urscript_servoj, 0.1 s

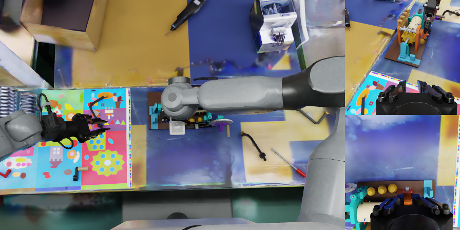R joints 25 70 -87 99 -16 4 -62, 395 11 117, 9 3 -100, -2 100 3, 18. L joints 123 27 -41 -104 -59 -11 19, 373 241 153, 23 -63 -74, -94 -34 -1, 27. Camera 136 23 1135, 26 -1 -96, -3 -100 0
servoj([0.4343, 1.2165, -1.5178, 1.7265, -0.2826, 0.0747, -1.0858]) # right
rq_move(204) # right
servoj([2.1553, 0.4691, -0.7143, -1.8099, -1.0362, -0.1958, 0.3329]) # left
rq_move(179) # left

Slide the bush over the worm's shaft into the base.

servoj([0.4408, 1.2180, -1.5116, 1.6955, -0.2733, 0.0999, -1.0850]) # right
rq_move(255) # right
rq_move(178) # left
